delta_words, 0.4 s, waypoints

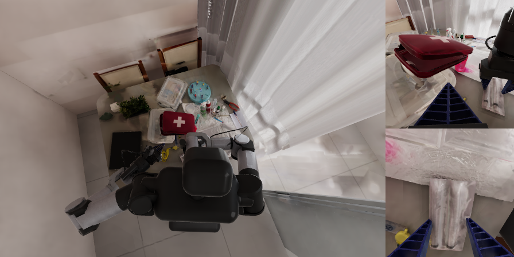R -12 1203 188, 0 100 0, 54 -1 -84, 54. L -178 1058 228, 61 29 73, 77 0 -64, 0. Camera 1237, 0 95 30, 100 0 0

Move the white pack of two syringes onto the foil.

R left 10 down 15 near 7 ccw 1 close 8 L tipaway 0 open 1
